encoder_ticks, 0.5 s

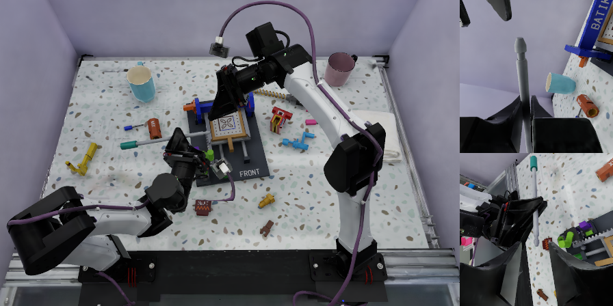R joints 30 118 121 -56 -60 -6, 321 50 265, -18 90 -40, 76 -13 -64, 39. L joints -55 78 17 67 -43 83, 296 132 206, 98 -20 8, 3 -22 -98, 9. Camera -168 10 949, 48 0 -88, -1 -100 0
2385,3392,3420,1406,1364,1977,39,1422,2931,2243,2811,1563,2991,9

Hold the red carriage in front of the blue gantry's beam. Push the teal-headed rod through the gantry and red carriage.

2401,3390,3375,1436,1365,1995,40,1422,2931,2243,2811,1563,2991,0
